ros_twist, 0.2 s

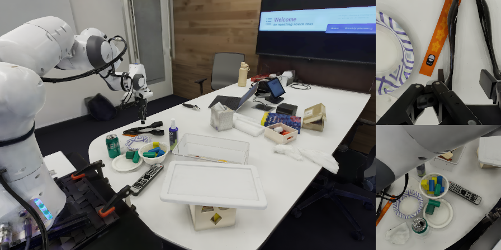R 641 421 101, 2 2 -100, 72 69 2, 51. Camera 0 -570 635, 65 62 -44, 69 -73 -1

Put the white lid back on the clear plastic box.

twist: {linear: {x: -0.033, y: -0.047, z: 0.133}, angular: {x: 0.01, y: 0.02, z: -0.02}}
gripper: {position: 0.050}
